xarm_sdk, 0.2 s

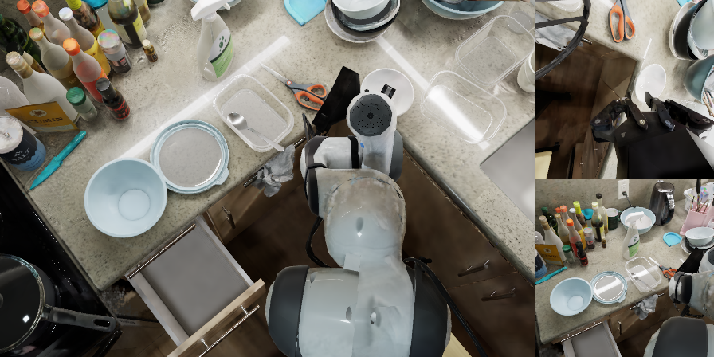R 445 -514 106, 16 -40 -90, 31 -84 43, 38. Camera 221 -22 1258, 22 -17 -96, -62 -78 0
arm.set_servo_cartesian([445.0, -513.8, 105.9, 154.3, -0.7, 20.8])
arm.set_gripper_position(361)

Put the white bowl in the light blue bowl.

arm.set_servo_cartesian([454.6, -530.6, 76.6, 154.0, 0.0, 21.8])
arm.set_gripper_position(359)
